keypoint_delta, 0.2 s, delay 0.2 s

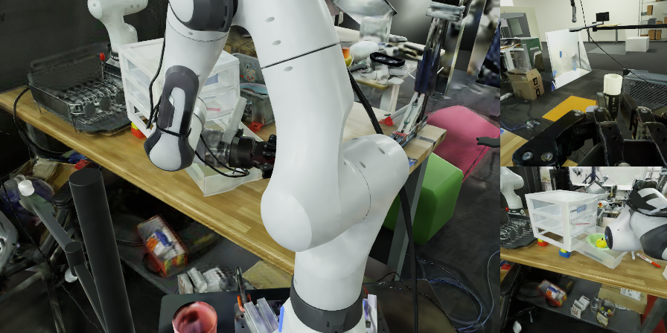R 119 558 894, 99 5 -16, -16 12 -98, 17. Camera 793, 0 54 84, 100 0 0

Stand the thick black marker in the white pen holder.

R503523489496512498504504530
